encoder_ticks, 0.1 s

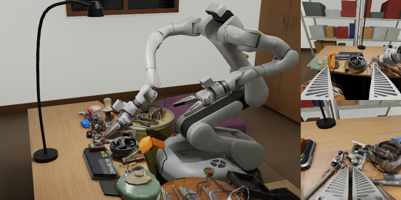R joints 36 1 -144 -81 155 35 -45, 657 -29 17, 70 -10 -70, -15 -99 -1, 7. L joints 128 -3 -8 -164 -6 18 -6, 337 250 232, 93 -2 -37, -1 -100 2, 119. Camera 1014 1693 864, -32 -88 -34, -94 34 0
2461,2056,407,1131,3816,2442,1534,7,3503,2019,1961,188,1979,2248,1981,119

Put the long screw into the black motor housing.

2466,2054,408,1124,3817,2444,1531,7,3503,2019,1961,188,1979,2248,1981,119
